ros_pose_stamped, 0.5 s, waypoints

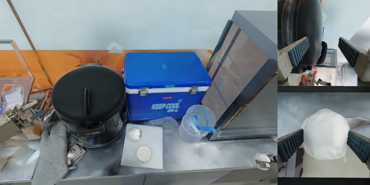R 306 -621 50, 52 0 -85, 0 -100 0, 70. L 490 564 410, 75 -66 -5, 7 1 100, 58. Camera 52 180 988, 66 -8 -75, -8 -100 4
right_pose: {position: {x: 0.3064, y: -0.6208, z: 0.0502}, orientation: {x: 0.962, y: 0.000, z: 0.272, w: 0.002}}
right_gripper: {position: 0.0697}
left_pose: {position: {x: 0.4903, y: 0.5638, z: 0.4096}, orientation: {x: 0.651, y: 0.315, z: 0.266, w: 0.637}}
left_gripper: {position: 0.0582}

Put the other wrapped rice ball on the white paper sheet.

right_pose: {position: {x: 0.3057, y: -0.6211, z: 0.0704}, orientation: {x: 0.962, y: 0.000, z: 0.272, w: 0.002}}
right_gripper: {position: 0.0644}
left_pose: {position: {x: 0.4905, y: 0.5638, z: 0.4098}, orientation: {x: 0.651, y: 0.314, z: 0.266, w: 0.637}}
left_gripper: {position: 0.0565}
